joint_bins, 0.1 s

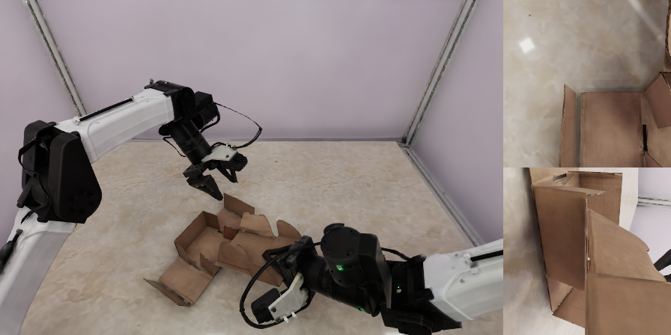R joints 67 92 32 35 14 -87, 200 -30 114, 56 72 -41, 21 36 91, 1. L joints -30 143 139 -82 35 89, 377 68 126, -25 -53 -81, -87 50 -6, 55. Camera -86 4 580, 76 0 -65, 0 -100 0

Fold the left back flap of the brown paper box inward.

128 128 128 128 128 128 0 128 128 128 128 128 128 152
